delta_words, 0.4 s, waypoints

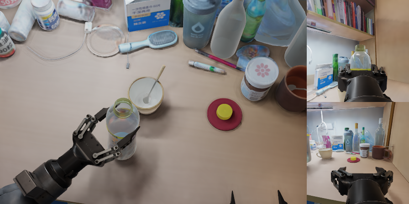R 232 879 167, -1 21 98, 100 0 1, 103. L -56 752 297, 77 -17 62, 63 2 -77, 67. Camera 941, 0 91 40, 100 0 0

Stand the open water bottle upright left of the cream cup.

R right 0 open 1 L left 88 down 4 away 88 tipaway 3 ccw 26 tipright 2 close 40
